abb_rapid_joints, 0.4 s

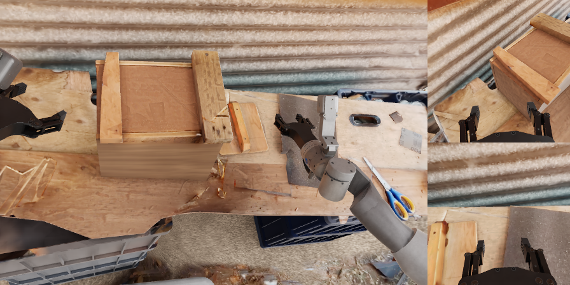R joints 30 59 -50 -104 81 20 -38, 563 -282 72, 84 1 -53, 2 -100 1, 55. L joints -116 93 105 -112 -81 41 -24, 464 295 282, 67 -52 -53, -60 -80 1, 72. Camera 144 201 871, 38 -29 -88, -10 -96 27
T_ROB_R: MoveAbsJ [30.0,59.2,-49.8,-103.7,80.5,19.6,-38.5], vmax, fine, tool0;
T_ROB_R: g_MoveTo 54.8;
T_ROB_L: MoveAbsJ [-116.4,93.3,105.0,-112.3,-81.0,41.3,-24.1], vmax, fine, tool0;
T_ROB_L: g_MoveTo 72.4;

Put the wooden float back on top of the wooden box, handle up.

T_ROB_R: MoveAbsJ [31.2,53.4,-51.9,-105.0,78.2,20.8,-42.0], vmax, fine, tool0;
T_ROB_R: g_MoveTo 56.3;
